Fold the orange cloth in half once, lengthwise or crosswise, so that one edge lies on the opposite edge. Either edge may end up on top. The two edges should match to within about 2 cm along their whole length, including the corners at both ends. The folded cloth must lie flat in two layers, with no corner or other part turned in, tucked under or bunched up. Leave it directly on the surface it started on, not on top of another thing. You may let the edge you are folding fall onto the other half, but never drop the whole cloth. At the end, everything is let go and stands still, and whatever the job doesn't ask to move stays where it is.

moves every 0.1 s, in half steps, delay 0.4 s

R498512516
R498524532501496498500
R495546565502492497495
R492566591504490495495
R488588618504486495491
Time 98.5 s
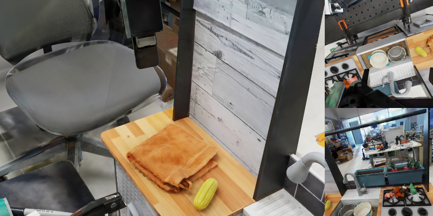C535 R495554350510600500480502598088e391468284

R487602635505482497495
R487610645507478495489
R489614649508476496493
R489616649509476495487
R492616649508474493493
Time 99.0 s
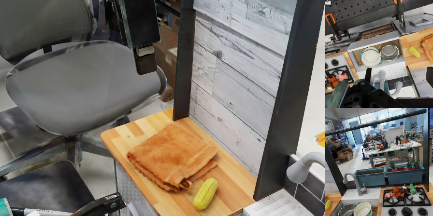C535 R493564365514599503471502596078e398465289

R493616650508472493487
R495616654508470493493
R500618655509470495487
R504620656509472495493
R505624657510474497489
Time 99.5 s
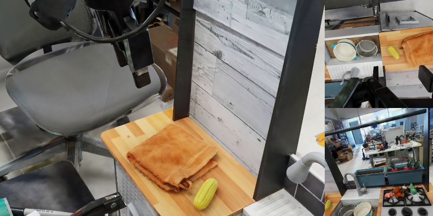C535 R490585390520598510454500589062e417462304

R505628657511476499494
R507634656510478497490
R507638656508480496495
R509640653507482498494
R510642651505486497500
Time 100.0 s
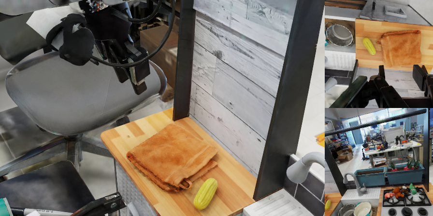C535 R488604414524595518437501577043e442468323

R517632636505492497500
R520624620505496497500
R523606597
R525588578
R525564558
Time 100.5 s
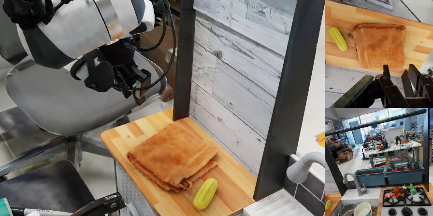C535 R487628437523595523428501570035e459486343

R524546544
R520526533
R515512527
R509504520
R508500516
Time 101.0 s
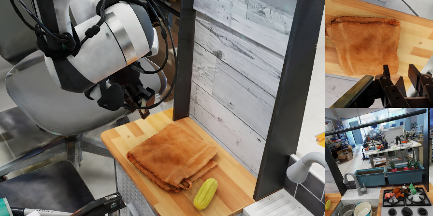C535 R489644448522595523428500569035e463501355

R506500515
R506502512
R504502508
R502502504
hold
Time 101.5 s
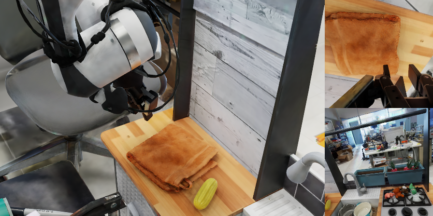C535 R490645450523594524428500569035e463504357

hold
hold
hold
R505520504
R511540509
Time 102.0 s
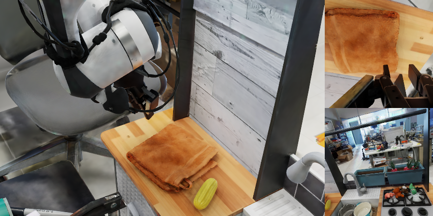C535 R490646451524594525428500569035e463507359

R521572519
R526596528
R527606534
R527606537
R523590536
R521574535
R519554531
R516538525
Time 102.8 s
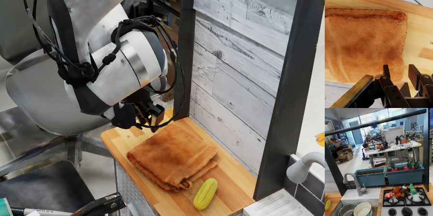C535 R494660453524594524429500570035e465517362

R514524518
R512516514
R507508511500496500465
R507506508499496502465
R503504505499496502468
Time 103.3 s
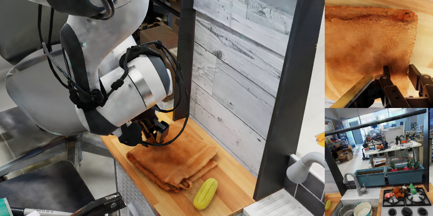C535 R496671457524594525429500570035e466529365

R502504504499496502479
R500504503499496502489
R500504503499496502491
R502494501500498503491
R502484501502498504491
